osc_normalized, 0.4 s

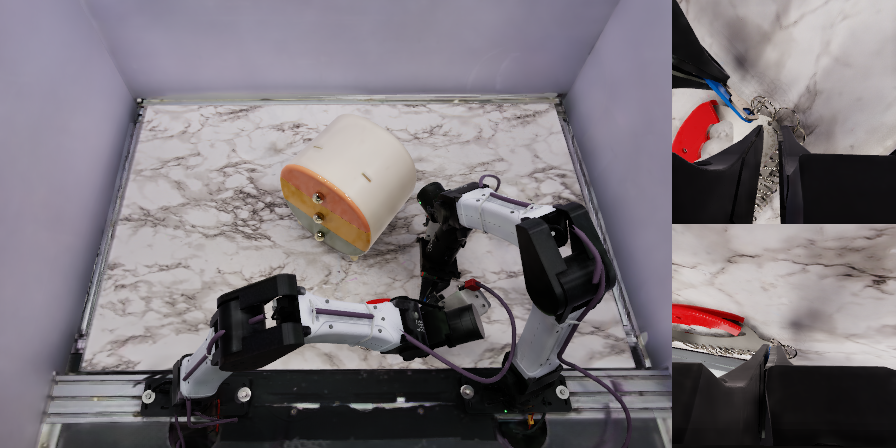R 194 -147 30, -25 23 -94, -15 -97 -20, 3. L 129 -138 30, 48 -36 -80, -79 -57 -22, 15. Camera -164 38 965, 49 0 -87, -1 -100 0

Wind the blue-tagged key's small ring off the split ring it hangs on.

[-0.003, -0.004, -0.002, 0.000, 0.000, 0.000, 1.00, 0.003, 0.002, 0.005, 0.000, 0.000, 0.000, 0.69]
